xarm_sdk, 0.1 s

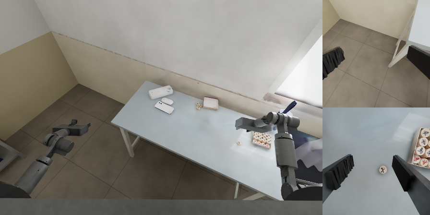R 606 -551 134, 36 -4 -93, -23 -97 -5, 61. L 629 528 132, 74 -1 -68, -3 -100 -1, 96. Base. Camera 62 -2 1008, 64 -1 -77, 1 -100 1
right.set_servo_cartesian([606.4, -550.9, 134.3, -177.0, -21.1, -14.5])
right.set_gripper_position(544)
left.set_servo_cartesian([629.1, 528.2, 131.5, -179.1, -47.4, -2.3])
left.set_gripper_position(850)
base.move(0.0, 0.0, 0.0)

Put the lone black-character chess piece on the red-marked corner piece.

right.set_servo_cartesian([583.4, -559.8, 100.2, -177.7, -12.6, -18.3])
right.set_gripper_position(443)
left.set_servo_cartesian([629.1, 528.1, 131.8, -179.1, -47.4, -2.3])
